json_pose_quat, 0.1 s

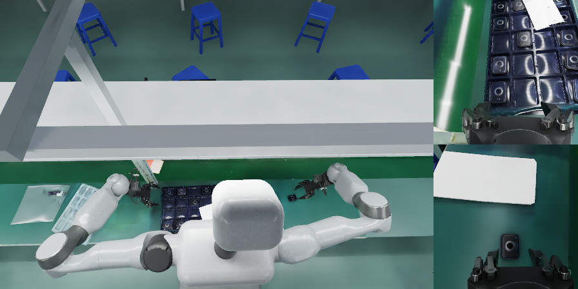R 339 -468 51, -7 41 -91, 98 19 1, 54. L 318 325 148, 9 -51 -86, -100 -1 -10, 89. Camera -95 41 1456, 49 -3 -87, -3 -100 1
{"right": {"position": [0.339, -0.468, 0.051], "rotation": [0.161, -0.621, -0.755, -0.140], "gripper": 0.054}, "left": {"position": [0.318, 0.325, 0.148], "rotation": [0.152, 0.675, -0.688, 0.219], "gripper": 0.089}}

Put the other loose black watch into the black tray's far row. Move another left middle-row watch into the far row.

{"right": {"position": [0.336, -0.463, 0.045], "rotation": [0.162, -0.621, -0.755, -0.138], "gripper": 0.055}}
